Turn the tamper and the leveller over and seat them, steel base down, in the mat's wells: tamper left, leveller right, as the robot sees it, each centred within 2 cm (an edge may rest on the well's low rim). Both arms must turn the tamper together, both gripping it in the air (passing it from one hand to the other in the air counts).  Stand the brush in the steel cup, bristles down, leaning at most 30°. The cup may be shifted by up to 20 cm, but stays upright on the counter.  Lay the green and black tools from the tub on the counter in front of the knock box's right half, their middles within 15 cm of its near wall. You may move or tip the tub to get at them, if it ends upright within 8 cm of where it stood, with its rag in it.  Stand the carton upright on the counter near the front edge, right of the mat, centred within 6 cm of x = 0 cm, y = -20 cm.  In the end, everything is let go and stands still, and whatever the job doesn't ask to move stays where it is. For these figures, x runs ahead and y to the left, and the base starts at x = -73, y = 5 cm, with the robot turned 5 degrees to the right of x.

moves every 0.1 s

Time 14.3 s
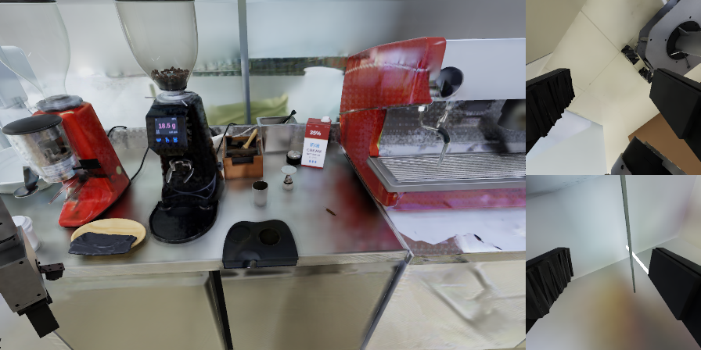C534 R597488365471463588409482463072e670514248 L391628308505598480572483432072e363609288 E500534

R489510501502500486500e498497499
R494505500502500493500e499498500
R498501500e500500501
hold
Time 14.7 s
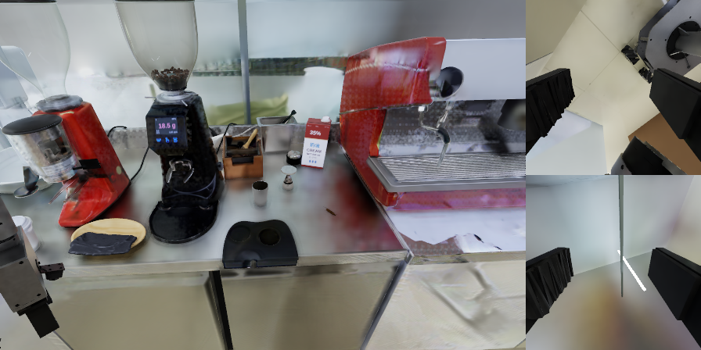C534 R595490365468464588408492463072e669512248 L391628308505598480572483432072e363609288 E500534

hold
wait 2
R501500500500501499500e499498499
R500499500501502497500e496494498
R498498501503502493500e494489497
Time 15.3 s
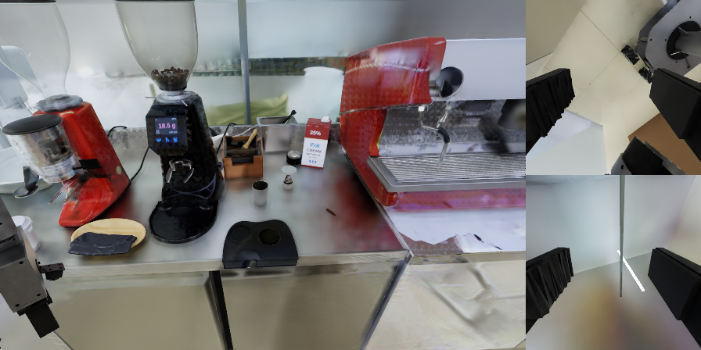C534 R594489365468464588407496464072e668511247 L391628308505598480572483432072e363609288 E500534

R496499501504503489500e491484496
R494499501505503486500e487480495
R490499502506503483500e484477495
R486500502507504479500e479473496
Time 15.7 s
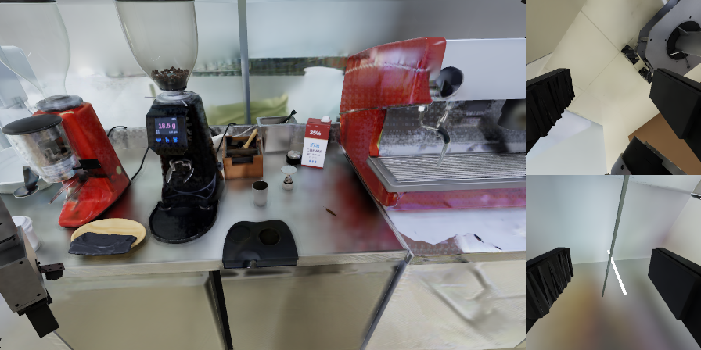C534 R591489366463465586407521469072e662502245 L391628308505598480572483432072e363609288 E500534

R481502500508503477500e475471495
R477505500508502475500e472470496
R471510500508501472500e467469497
R465515499508499470500e462469498
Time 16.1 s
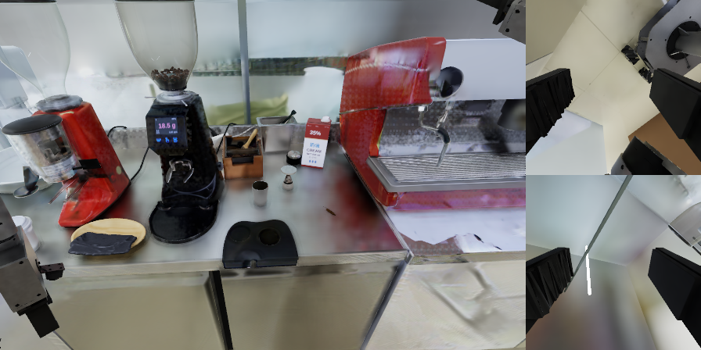C534 R579491366452471583423559475072e649489244 L391628308505598480572483432072e363609288 E500534

R461522498507497467500e458470499
R459529497506496466500e455473501
R457537495505495466500e452475503
R457546494504493465500e449478505
